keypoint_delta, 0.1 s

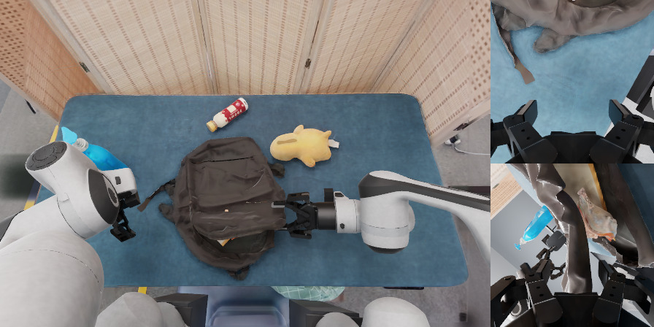R 86 747 161, -97 24 6, 13 68 -72, 60. L -330 731 145, 4 99 -15, 42 -15 -89, 85. Camera 878, -1 92 40, 100 1 0

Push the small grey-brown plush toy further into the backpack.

R528488497500499500499499500 L500500500498501504502499496
